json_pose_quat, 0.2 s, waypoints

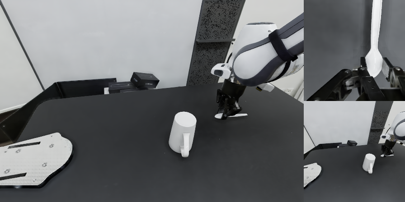R 642 39 41, -1 0 -100, -99 12 1, 30. Camera 271 448 463, 76 -21 -61, -25 -97 2
{"arm": {"position": [0.642, 0.039, 0.041], "rotation": [0.005, 0.662, -0.750, -0.003], "gripper": 0.030}}

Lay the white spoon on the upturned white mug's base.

{"arm": {"position": [0.631, 0.082, 0.108], "rotation": [-0.001, 0.610, -0.792, -0.002], "gripper": 0.000}}
